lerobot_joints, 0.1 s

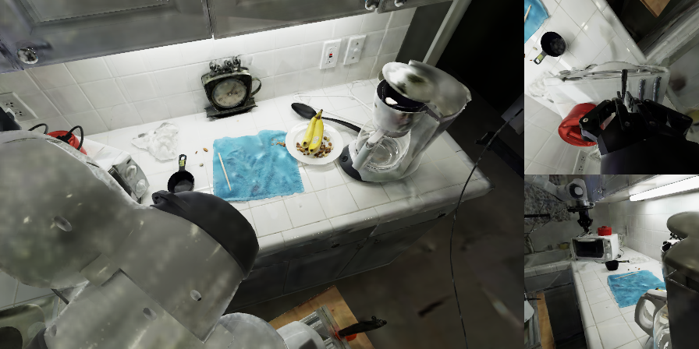R joints 7 6 21 -99 -2 108 -5, 540 279 256, 4 4 -100, -57 82 1, 14. Camera 20 -25 817, 51 -24 -83, -46 -89 -2
{"j1.pos": 6.9, "j2.pos": 6.4, "j3.pos": 21.3, "j4.pos": -99.5, "j5.pos": -2.2, "j6.pos": 108.2, "j7.pos": -5.2, "grip.pos": 17}

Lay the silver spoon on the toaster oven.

{"j1.pos": 7.3, "j2.pos": 14.7, "j3.pos": 21.1, "j4.pos": -92.3, "j5.pos": -5.5, "j6.pos": 108.3, "j7.pos": -7.6, "grip.pos": 0}
